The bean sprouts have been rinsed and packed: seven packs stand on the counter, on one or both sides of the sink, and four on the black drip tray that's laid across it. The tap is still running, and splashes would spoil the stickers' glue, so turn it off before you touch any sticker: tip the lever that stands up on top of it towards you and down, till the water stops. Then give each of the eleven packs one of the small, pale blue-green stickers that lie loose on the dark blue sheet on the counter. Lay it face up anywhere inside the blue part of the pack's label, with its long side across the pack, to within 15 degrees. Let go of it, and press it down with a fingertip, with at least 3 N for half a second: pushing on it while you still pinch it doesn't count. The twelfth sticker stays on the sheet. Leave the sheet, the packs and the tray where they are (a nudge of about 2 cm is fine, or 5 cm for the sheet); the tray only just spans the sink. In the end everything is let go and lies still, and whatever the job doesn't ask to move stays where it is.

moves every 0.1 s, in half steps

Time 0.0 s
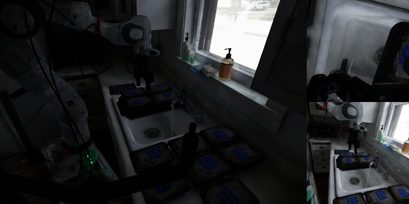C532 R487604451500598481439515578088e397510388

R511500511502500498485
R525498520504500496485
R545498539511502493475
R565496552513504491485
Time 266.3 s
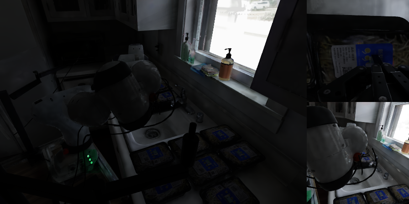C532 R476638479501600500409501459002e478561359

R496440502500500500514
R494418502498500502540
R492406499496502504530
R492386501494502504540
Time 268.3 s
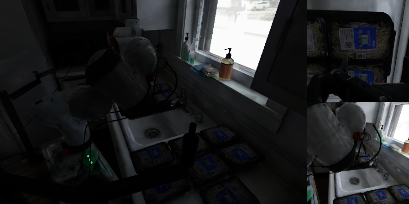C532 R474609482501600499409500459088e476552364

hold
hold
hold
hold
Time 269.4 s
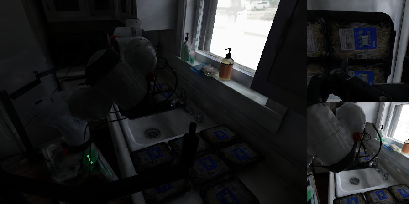C532 R474609482501600499409500459088e476552363

done
